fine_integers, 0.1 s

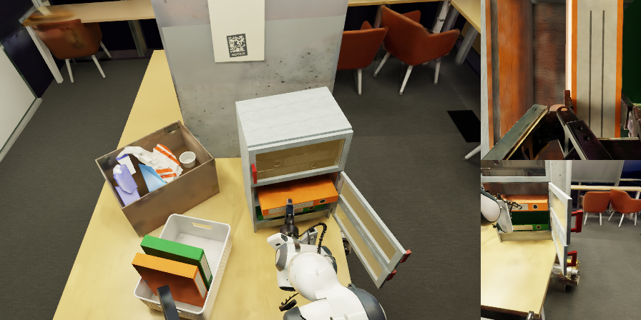R 760 142 268, 100 -3 0, 0 -1 -100, 45. Camera 5 207 1389, 66 10 -74, 7 -99 -7
75992,14222,26756,-11983,12251,-12430,4535

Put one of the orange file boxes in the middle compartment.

76600,14866,25686,-12020,12258,-12542,6900
